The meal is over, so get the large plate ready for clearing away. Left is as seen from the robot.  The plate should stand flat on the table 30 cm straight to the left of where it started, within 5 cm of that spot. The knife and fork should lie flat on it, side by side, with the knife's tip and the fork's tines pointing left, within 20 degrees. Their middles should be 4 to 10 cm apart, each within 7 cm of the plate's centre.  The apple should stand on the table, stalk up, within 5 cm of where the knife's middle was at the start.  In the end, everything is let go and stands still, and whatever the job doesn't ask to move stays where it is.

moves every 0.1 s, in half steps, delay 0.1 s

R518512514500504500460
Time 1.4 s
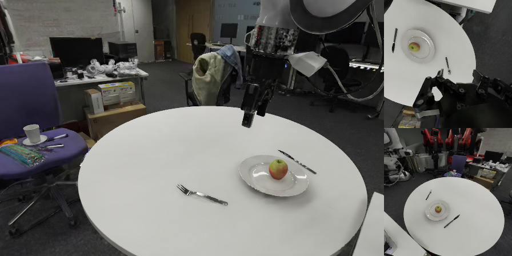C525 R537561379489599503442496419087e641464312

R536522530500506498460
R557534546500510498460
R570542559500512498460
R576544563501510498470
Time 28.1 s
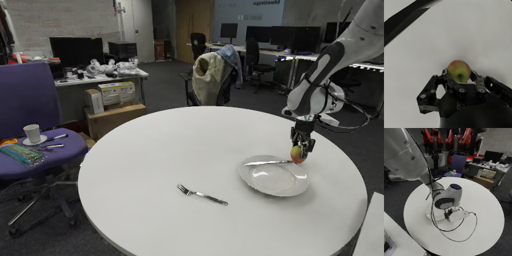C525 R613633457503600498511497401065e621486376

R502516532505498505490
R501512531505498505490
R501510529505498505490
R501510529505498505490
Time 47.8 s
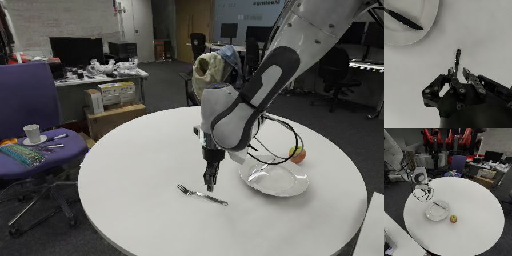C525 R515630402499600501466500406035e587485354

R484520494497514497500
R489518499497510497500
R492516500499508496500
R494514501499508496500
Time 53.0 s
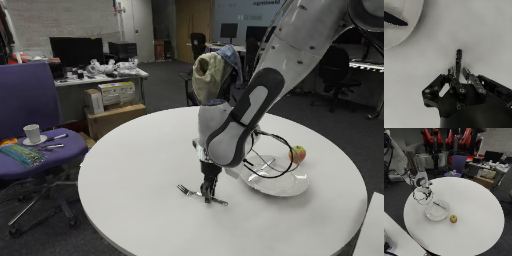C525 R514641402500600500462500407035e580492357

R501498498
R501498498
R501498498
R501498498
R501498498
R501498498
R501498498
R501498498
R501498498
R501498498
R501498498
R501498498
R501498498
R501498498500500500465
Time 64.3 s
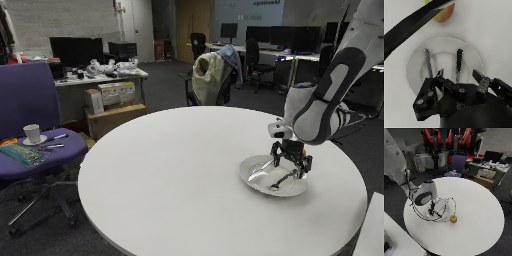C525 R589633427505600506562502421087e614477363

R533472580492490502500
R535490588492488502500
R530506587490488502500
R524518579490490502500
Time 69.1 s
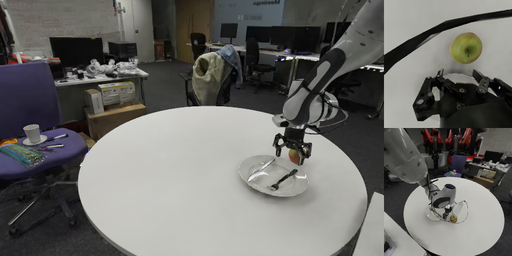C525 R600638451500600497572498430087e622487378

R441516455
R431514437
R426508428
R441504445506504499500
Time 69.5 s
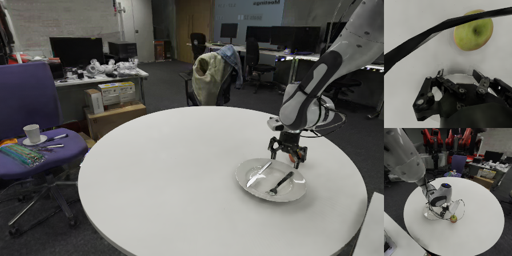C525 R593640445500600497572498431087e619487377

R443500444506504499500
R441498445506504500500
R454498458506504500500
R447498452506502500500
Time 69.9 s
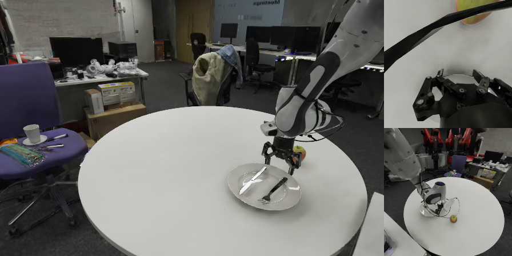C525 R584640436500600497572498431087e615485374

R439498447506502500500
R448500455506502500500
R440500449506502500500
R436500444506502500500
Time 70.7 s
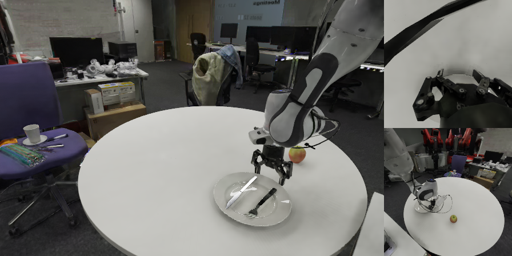C525 R570640421501600497572497431087e608483369

R440500451506502500500
R437500448507502502500
R449500461507502502500
R443500453507502502500
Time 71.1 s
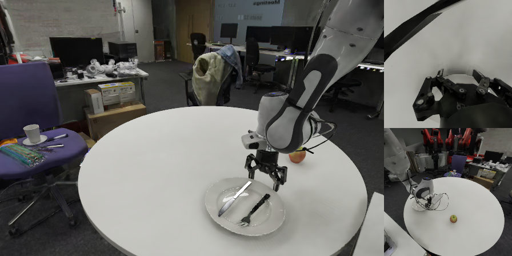C525 R562640413501600497572497431087e605482366

R437500446507502502500
R446500456507502502500
R443498454507502502500
R441498455507502502500
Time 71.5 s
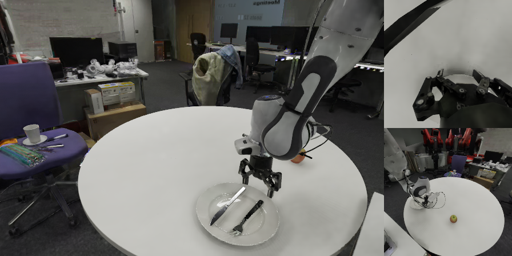C525 R555640405501600497572497431087e601482363

R444498458507502502500
R450498463507502502500
R463500476507502502500
R477500489507502502500
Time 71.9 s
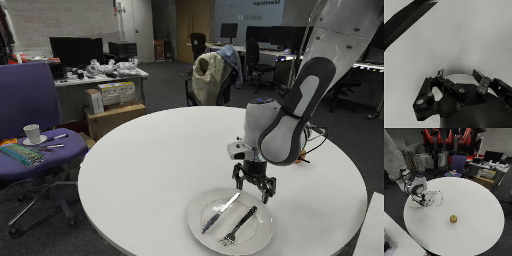C525 R549640399501600497572497431087e598481360

R498492517507502502500
R517484541507504502500
R521462575507502502500
R520444604505502503500
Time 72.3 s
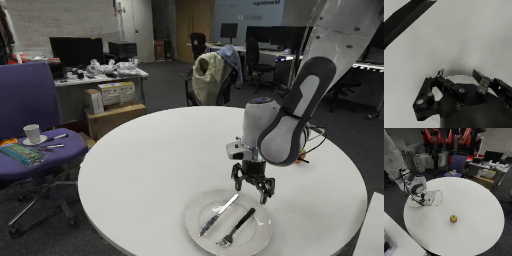C525 R549639400501600498571498430087e599481360

R512426623
R498416630
R488422618
R481430604
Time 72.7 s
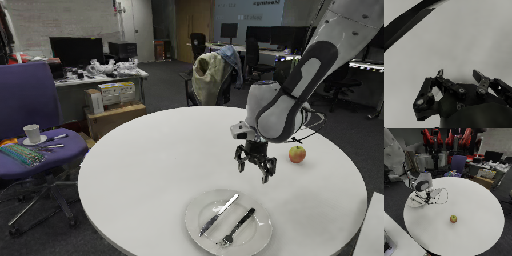C525 R553629417500600500571499429087e605478360

R480458567
R483482537
R485500516
R487506505
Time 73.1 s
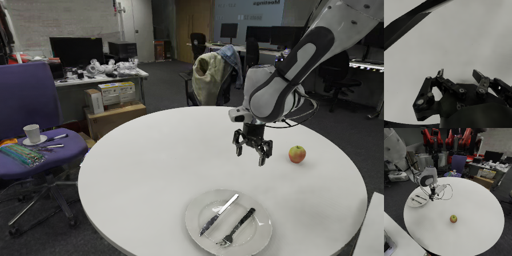C525 R552621427500600500571500429087e607477360

R487508507
R487508507
R490508509
R492508508
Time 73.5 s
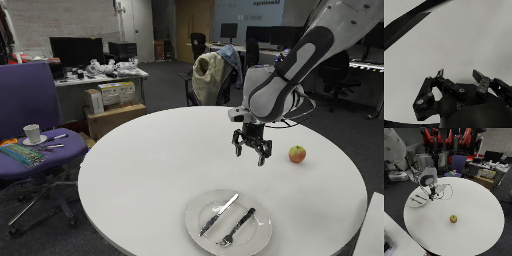C525 R552621426500600500571500430087e607478361

R494506508
R497504505
hold
hold
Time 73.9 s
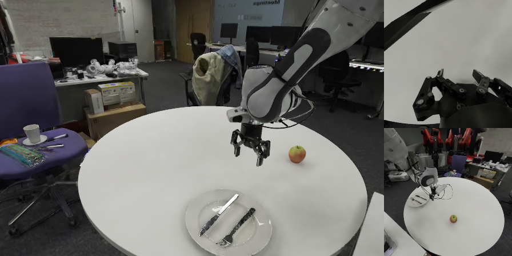C525 R551622428500600499571500430087e606478362

hold
hold
hold
hold
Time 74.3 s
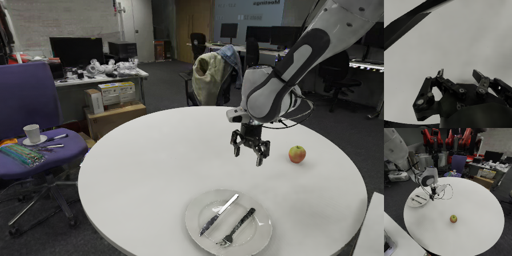C525 R551622428500600499571500430087e606479362

hold
hold
hold
hold
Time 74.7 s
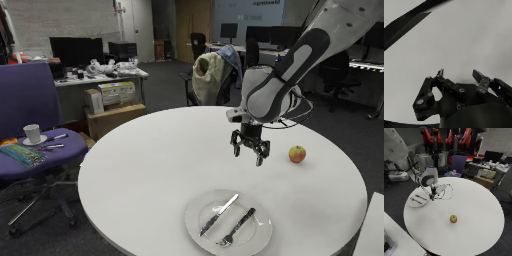C525 R551622428500600499571500430087e606479362

hold
hold
hold
hold
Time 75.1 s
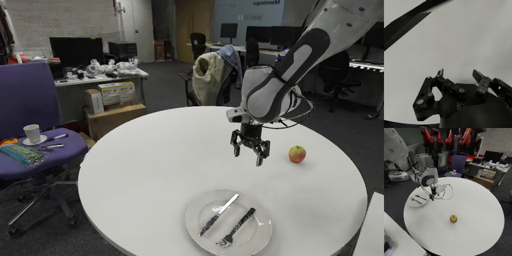C525 R551622428500600499571500430087e606479362

done
